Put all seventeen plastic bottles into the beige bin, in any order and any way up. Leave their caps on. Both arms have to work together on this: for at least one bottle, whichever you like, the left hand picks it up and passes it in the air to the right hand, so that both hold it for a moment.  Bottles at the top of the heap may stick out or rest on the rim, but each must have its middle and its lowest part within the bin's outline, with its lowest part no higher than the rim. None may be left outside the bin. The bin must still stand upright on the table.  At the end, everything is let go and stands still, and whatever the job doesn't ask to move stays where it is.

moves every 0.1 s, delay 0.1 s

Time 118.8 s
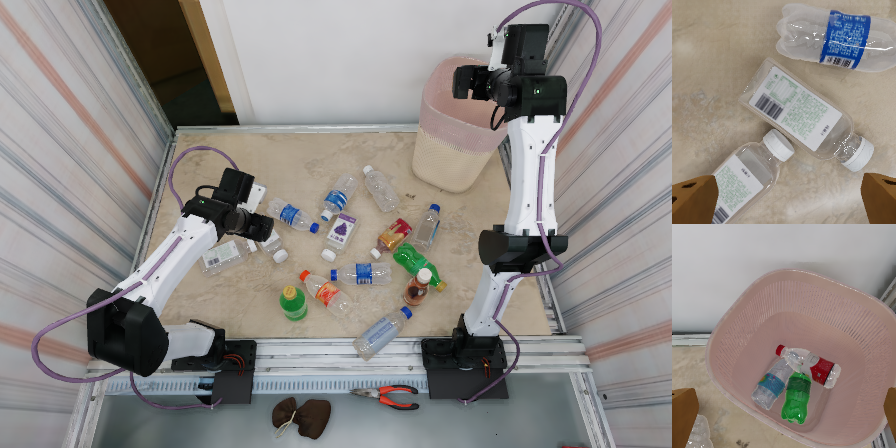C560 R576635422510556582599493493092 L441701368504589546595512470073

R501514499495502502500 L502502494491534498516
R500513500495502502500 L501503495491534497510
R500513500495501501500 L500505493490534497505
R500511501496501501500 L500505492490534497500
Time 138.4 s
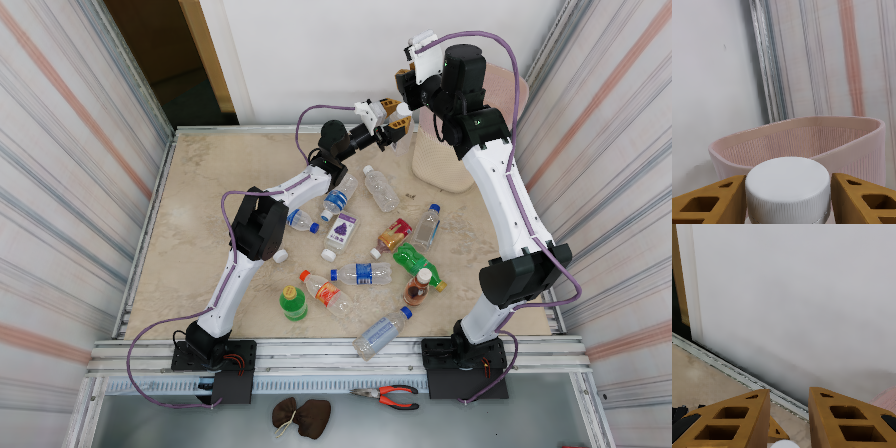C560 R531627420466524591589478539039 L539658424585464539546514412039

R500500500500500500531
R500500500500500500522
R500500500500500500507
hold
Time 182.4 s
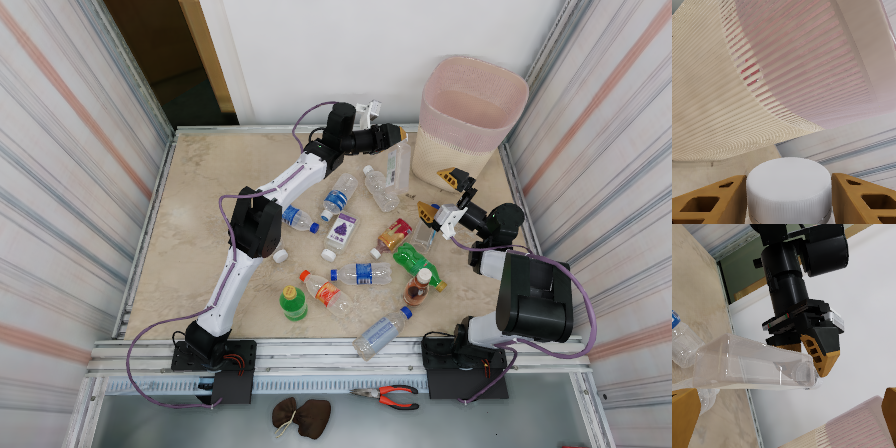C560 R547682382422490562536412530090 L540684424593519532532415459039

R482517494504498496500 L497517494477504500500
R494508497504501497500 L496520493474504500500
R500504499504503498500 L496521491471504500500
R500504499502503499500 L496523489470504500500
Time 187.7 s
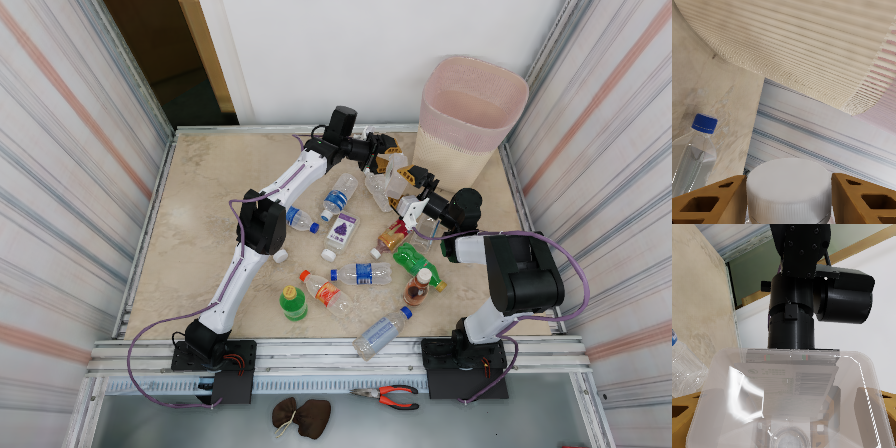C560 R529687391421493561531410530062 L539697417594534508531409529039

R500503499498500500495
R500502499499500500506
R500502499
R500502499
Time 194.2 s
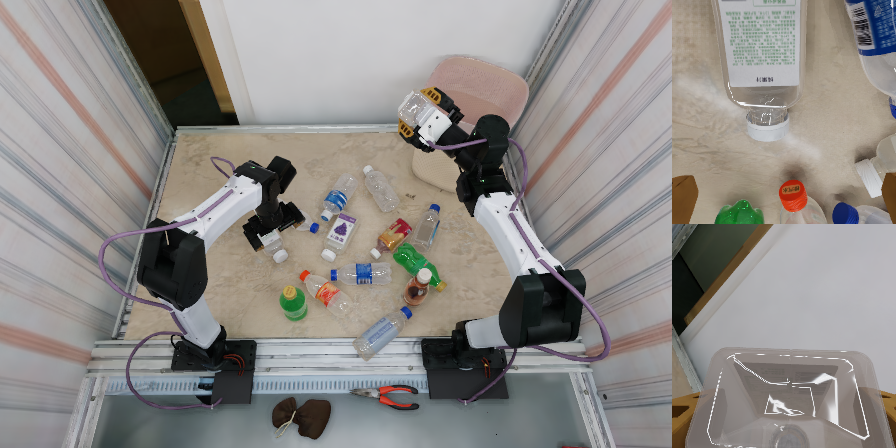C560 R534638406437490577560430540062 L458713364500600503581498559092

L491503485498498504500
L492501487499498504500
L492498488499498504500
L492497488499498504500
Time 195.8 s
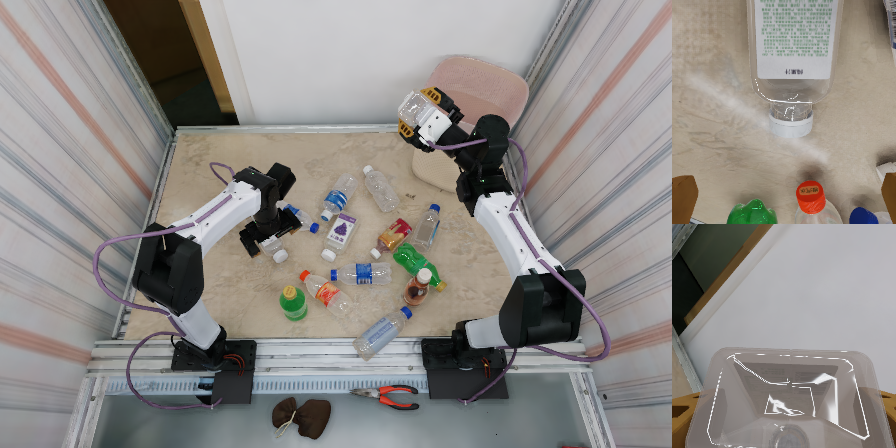C560 R534638406437490577560430540062 L456714360495600502579503561092

R508497509494504502500 L505514506503502498495
R516494519487507504500 L510527512506503496495
R515495519488507504500 L510526513506503496492
R522501527484509507500 L511525516507503496492
R525509532480510509500 L511524516506503496492
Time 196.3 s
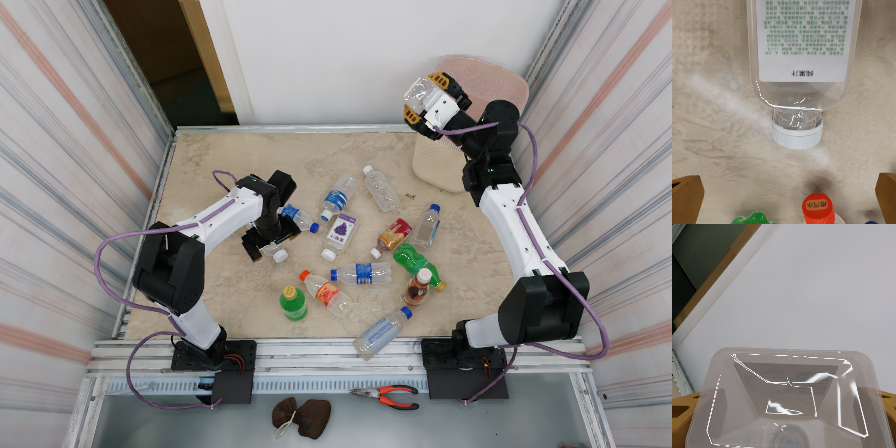C560 R536630409440490579562432539062 L456719359496600502580502560084

R526509534480511509500 L508526512504503497492
R530509535480512511500 L507527510503503498492
R531512536479512512500 L507525510503503498492
R529516533480511511500 L507522510503503498494
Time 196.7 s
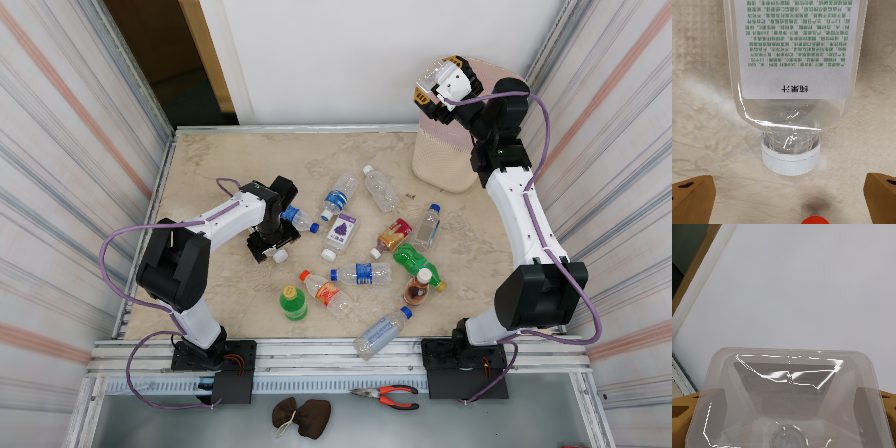C560 R543626417448496585570441540062 L456725360496600503580501560072

R530523535478512512500 L506521509503503498500
R531529536477512513500 L506522509503503498500
R526527531480510511500 L506518508503503498500
R527533532479511512500 L504519506501503498500
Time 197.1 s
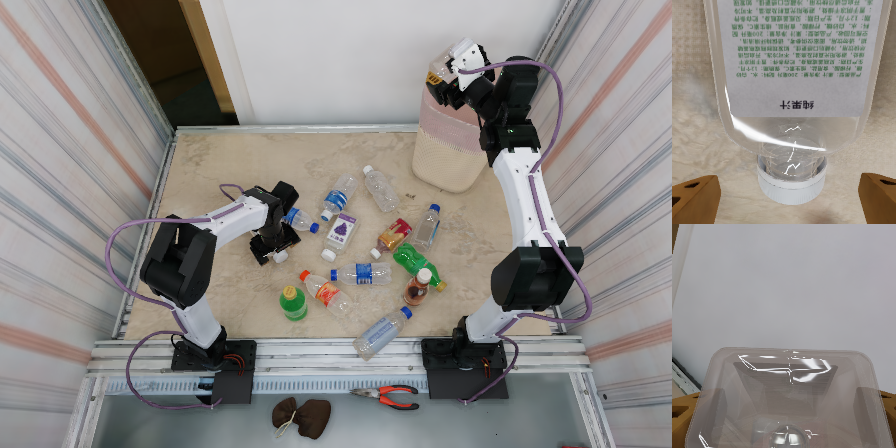C560 R553627428457505590580456540062 L456731360496600503580502560068

R527537532477512513500 L503518503500503499500
R522532527481510511500 L503516503
R524537528480511512500 L503513504501502499495
R525542529479511513500 L504509506502502498495
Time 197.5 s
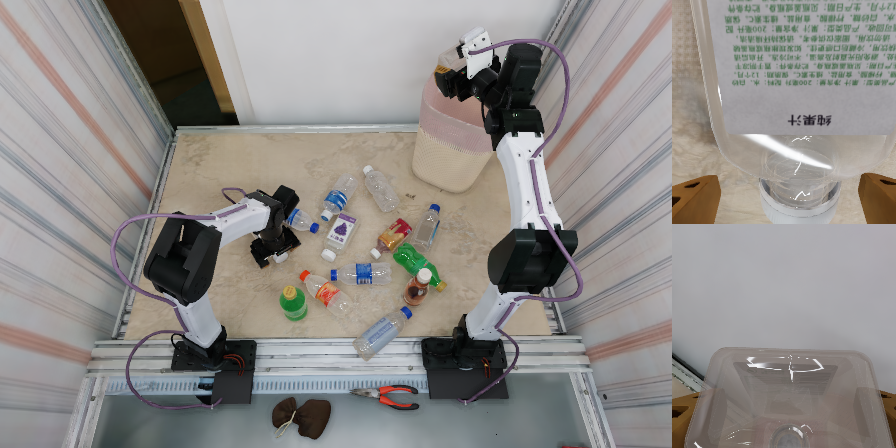C560 R558631435463514592586468539062 L456734359495600501580503560067

R521535525482509511500 L505507506502502498492
R523541526481510512500 L505507506502502498492
R523544527479511513500 L504506506502502498492
R519538523483510511500 L504506505501502498492
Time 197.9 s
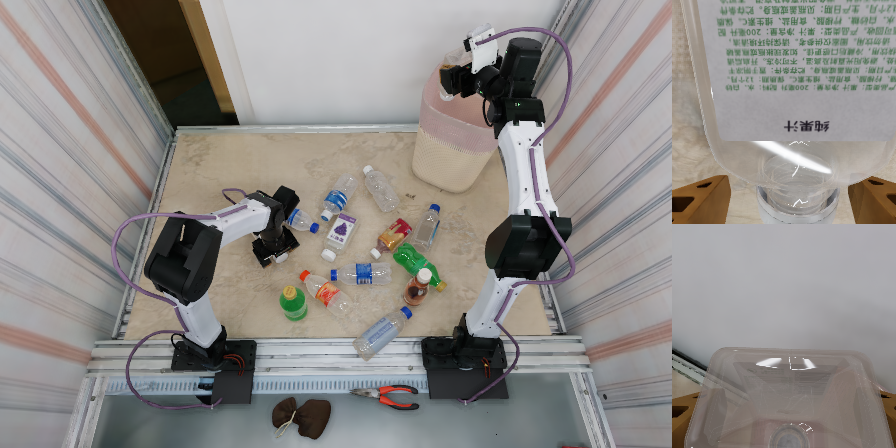C560 R564637442469524592591481536062 L456734360496600502580502559056

R521544524481511512500 L503504503501502499492
R522550523479512513500 L502502502500501499492
R520542521482510511500 L502500500500501499492
R521549521481511512500 L501500499500500499492
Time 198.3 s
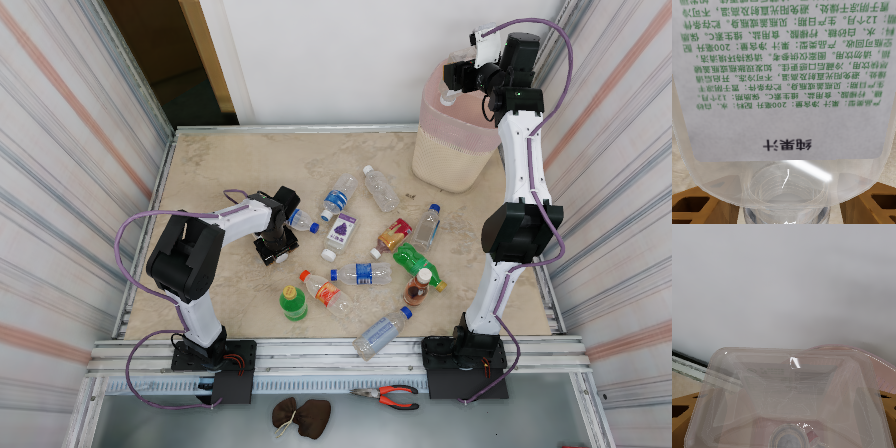C560 R569644449473533591595495530062 L457736361496600503581501558045

R522553522480512513500 L501500499499500499492
R518547519483511511500 L501500499499500499492
R518553519483512512500 L501499499499500500492
R518558518482512513500 L501499499499500500495
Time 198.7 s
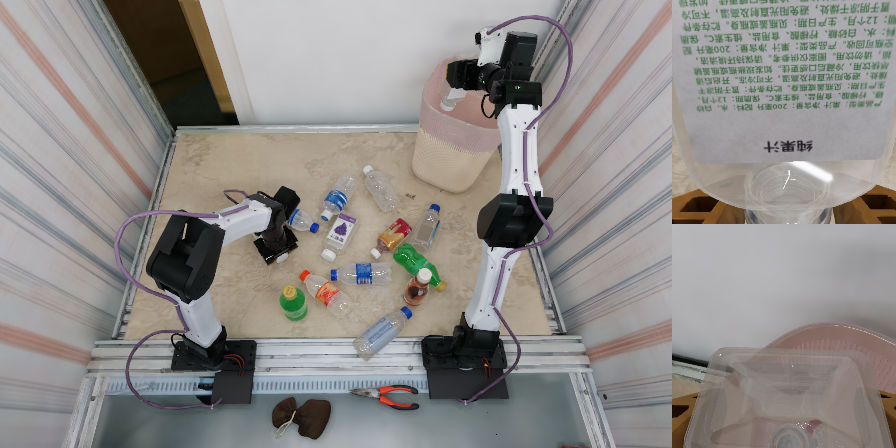C560 R574652455478541588597507521062 L457736361496600504582501558039

R516550517485511512500 L501500499499500500495
R516554519486512512500 L496488491496500502506
R515559519486512512500 L492476484493499504500
R511548515489510510500 L492476484493499504500
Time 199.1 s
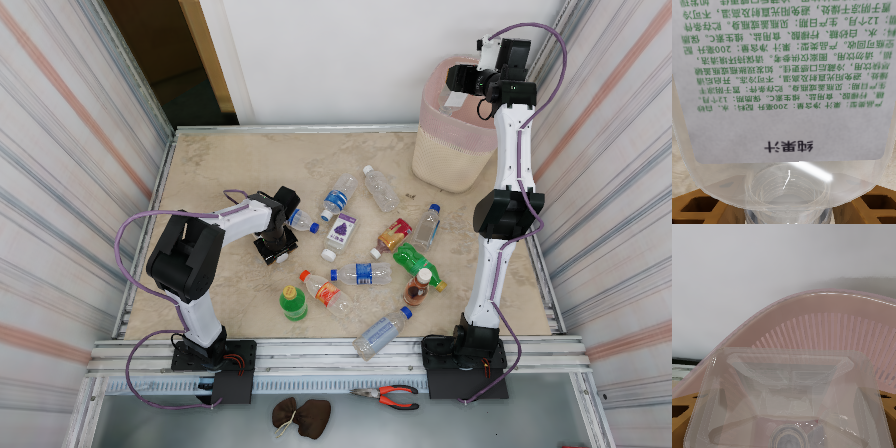C560 R577662460481548585598518512062 L456736360496600502582502558038

R509550514489510509500 L492464489502499505500
R507550513489510509500 L492454495511499506500
R505551514490509508500 L491447495520500509500
R502555516490508508500 L487449494525499513500
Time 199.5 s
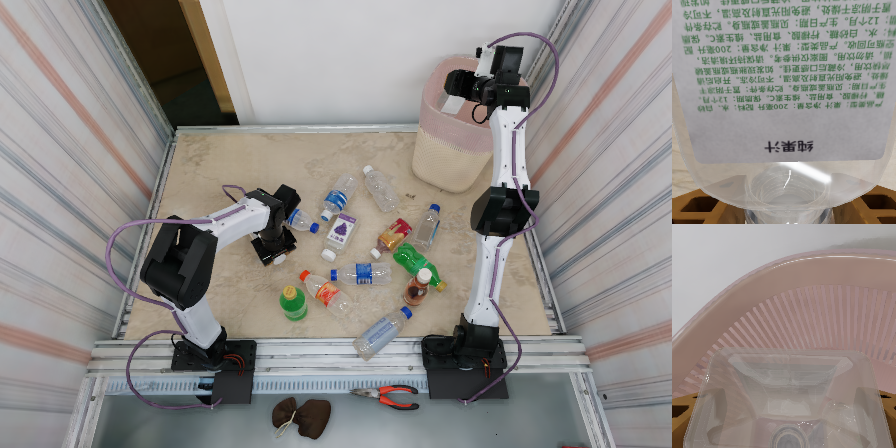C560 R579671463483553583597526503062 L456728357494600503583503556038

R500554512490507507500 L494461504525499513500
R498550507490506507500 L502472515524498513500
R496542504491504506500 L503481522520497510500
R496531504494503504524 L512479531523498509500
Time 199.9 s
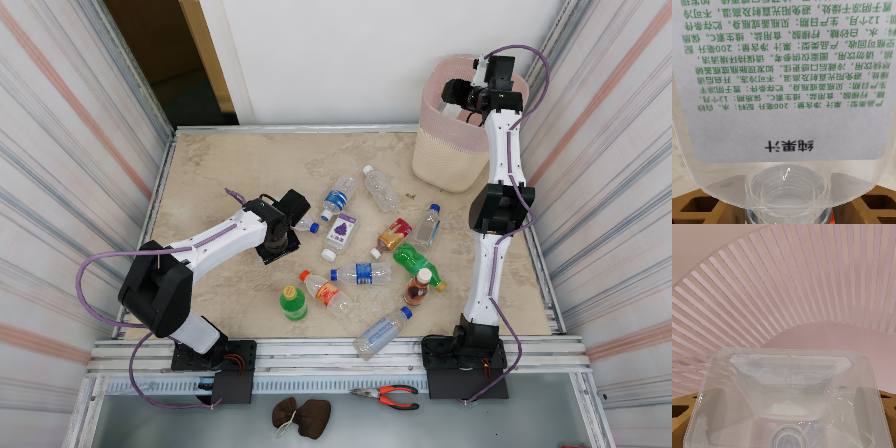C560 R580683464484560579595532495062 L459718356486596524586500551038

R496520505497502502524 L520476540525500508500
R497520505497502502515 L520477538523500506500
R497520504497501502500 L522476541525500506500
R497520504497501501500 L522475542526500507500
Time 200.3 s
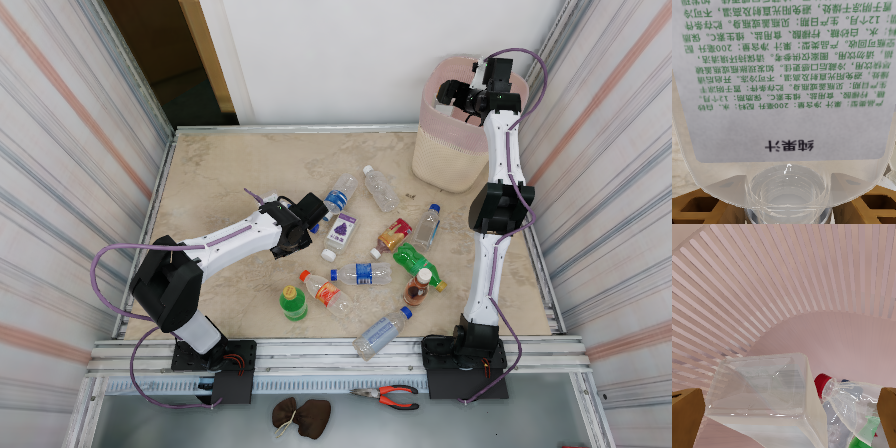C560 R579684464484561578594533493085 L465716361481591538589500546038

R497520504497501501500 L520477538523500506500
R500512499497501501500 L523475540524500505500
R504503494496501500500 L525473542526501506500
R506498493497501500500 L523474538524501505500
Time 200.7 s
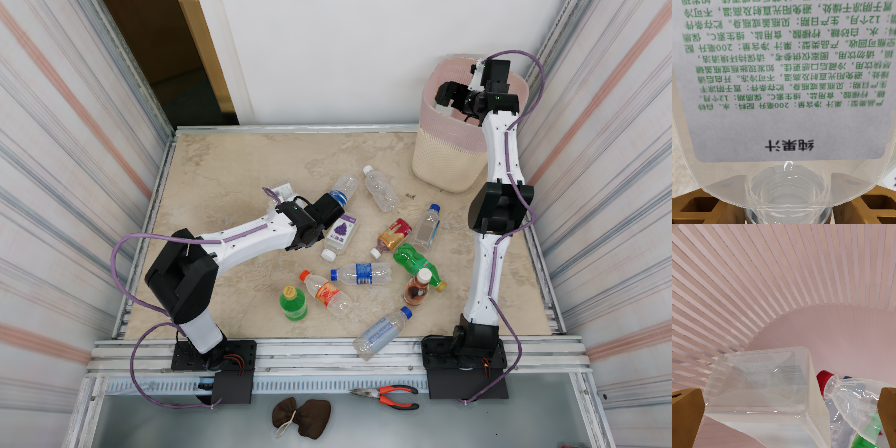C560 R579686464484562577594534492086 L473714370477582553591499542038

R508484486497502497500 L526473539525502506500
R510476478496503494500 L527471541525503507500
R510474477497503494500 L525471538524502506500
R509466473498502492507 L525471536523502506500
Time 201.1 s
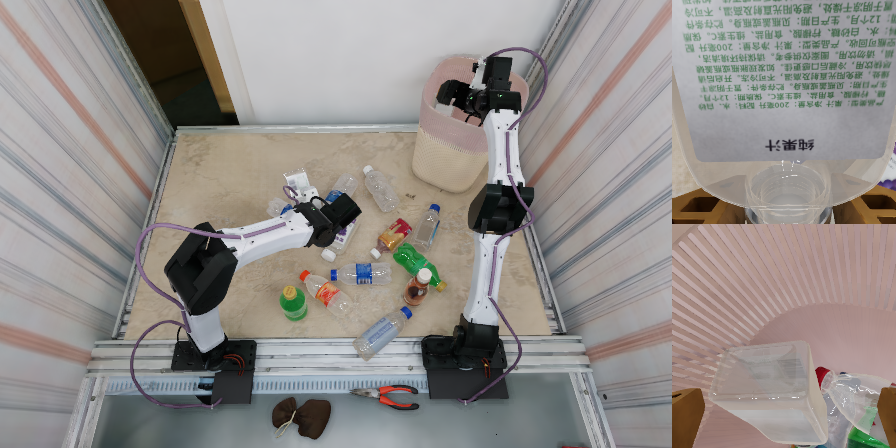C560 R580683462486563576594532490086 L480712377475573564593499537038

R506457467499501490507 L524470534523502506500
R505444462500501489500 L527468536524502506500
R501436458502500488500 L528468536525502506500
R498437456502500487500 L529467536525502506500
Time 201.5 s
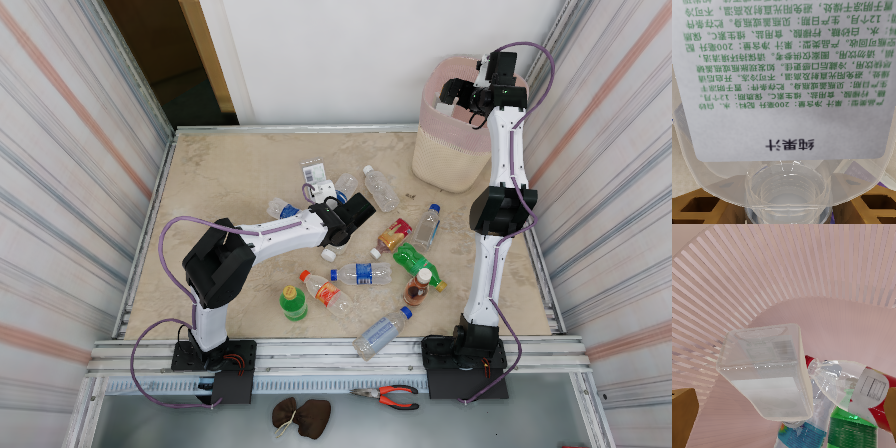C560 R582678457493566575596526487092 L488710384475562574595501531038

R497442454501500487500 L529466535525501505500
R497449452500500487500 L530465534525501505500
R498458452498500487500 L531463533525500505500
R499465451496500487500 L531463532525500505500
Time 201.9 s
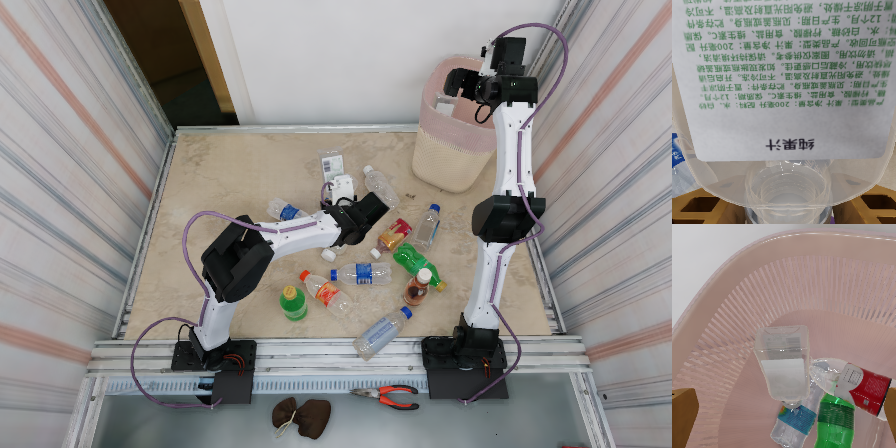C560 R580662447499563577598516487092 L497708392476548584597504525038

R499465451497500487500 L532462531525500504500
R499466448496500487500 L531461530525499504500
R499465446497500487500 L531460529524499503500
R497462450499499488500 L530459526523498502500
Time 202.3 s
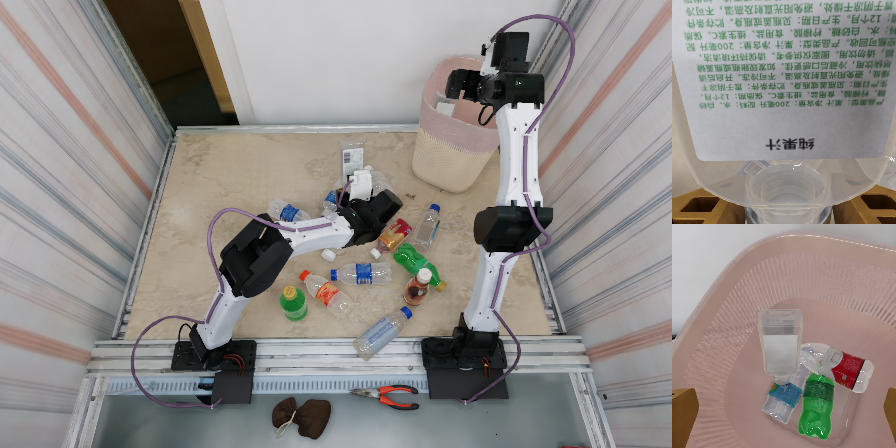C560 R579653437506564577599506487092 L507706400479533592598508520038

R496465455501498490500 L526460522521498501500
R496469462502498491500 L521462518519497499500
R497474467501498492500 L517465514517497498500
R498477473501498494500 L512468511515497497500
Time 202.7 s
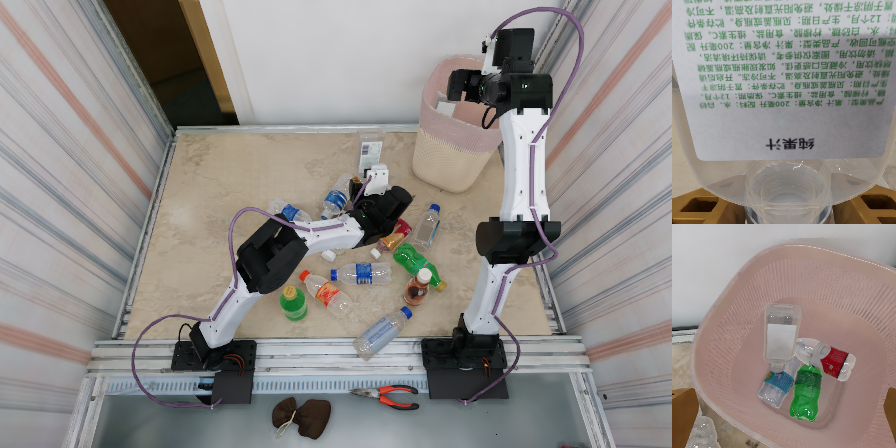C560 R576644428509562578599499489092 L516702406481520596598511517038

R500483478500498495500 L511472509513497499500
R502484481501499496500 L510476508511497500500
R503483482501499497500 L509479507509497501500
R502483482502500497500 L508481506508497501500
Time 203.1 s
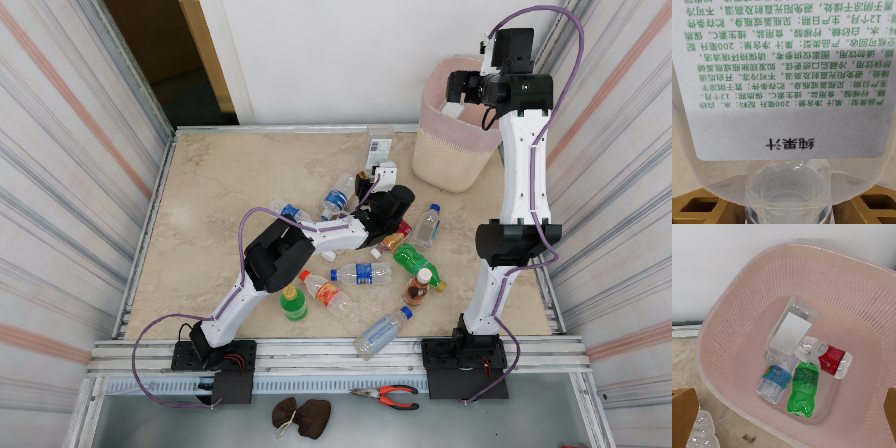C560 R575644426510562578599496490092 L520700408482513598598516515038

R502483482502500497500 L507482505508497500500
R502484483502500497500 L507482505508497500500
R502487485 L506483505507497499500
R502495491 L503482503507496497500
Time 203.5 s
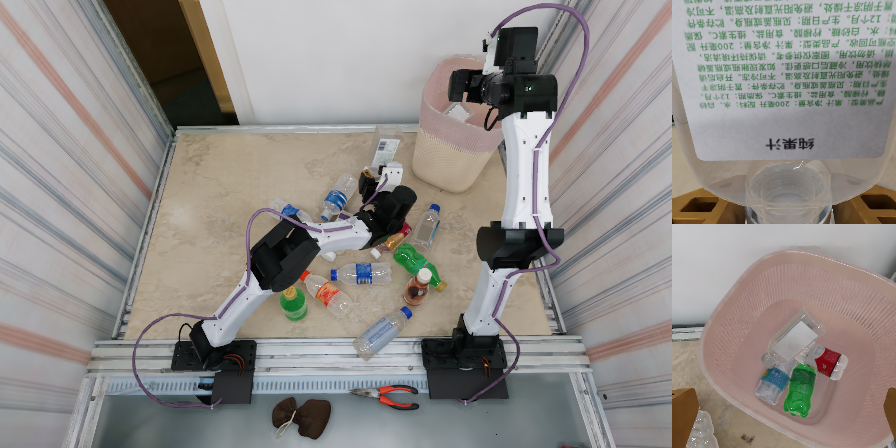C560 R576638422511559580599495490092 L523701410484510598596523514038

R501504497 L501480502507496495500
R500509502496500500500 L500480501507496494500
R500509502497500500500 L499481501507496494500
R500506504 L499482501506496493500
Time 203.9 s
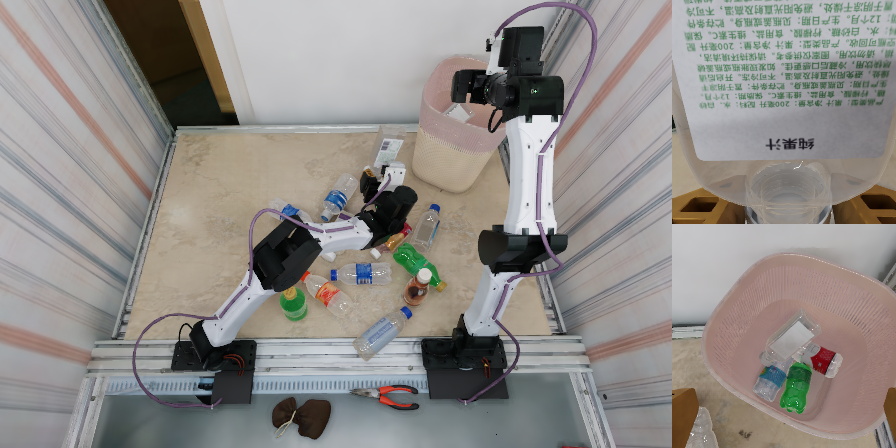C560 R576638420511560580599494490092 L523700410484509598596525513038

R500505506 L499482501506495493500
R500505506 L499485501505496494500
R500505506 L499489500504497495500
R500504505 L499496500502499497500
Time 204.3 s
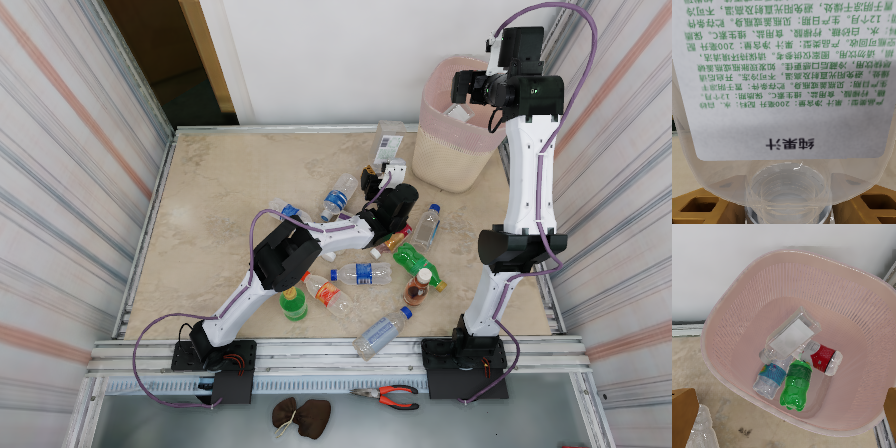C560 R576638420511560579599494490092 L523696410481505598596520517038

R500501503
R500498502
R500498501
R500498501 L500502500
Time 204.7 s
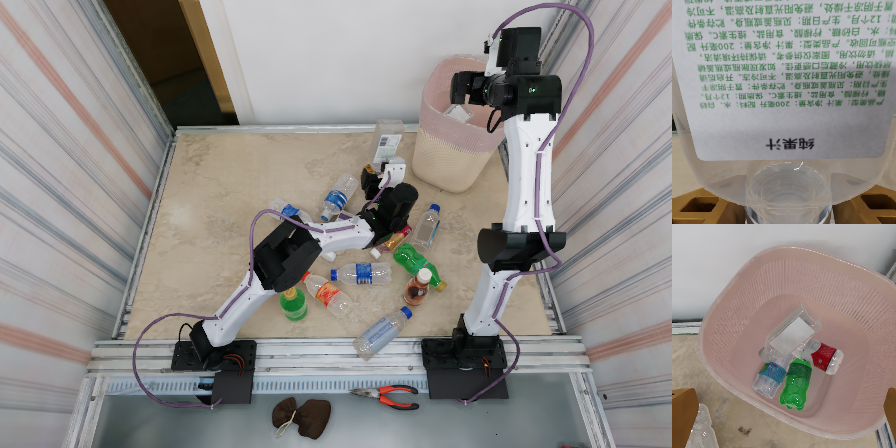C560 R576640421511561578599494490092 L523695410480504598597518519038

R500497501 L500502500
R500497501 L500502500
R500497501 L500502500
R500497501 L500502500
R500497501 L500502500
R500497501
R489494500504498502500
R478491499508496504500 L500502500
R466496491507495505500 L500502500
R460492481508494507500 L500502500
R466481479511495508500 L500502500
